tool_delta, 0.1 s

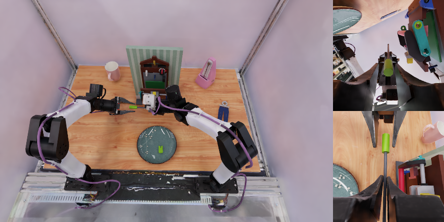R -74 743 451, -89 40 22, 4 -41 91, 6. L -154 751 456, 84 50 19, 4 -41 91, 32. Camera 917, 2 86 50, 100 -2 0

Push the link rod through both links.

R500500500500500500494 L500500500500500500495
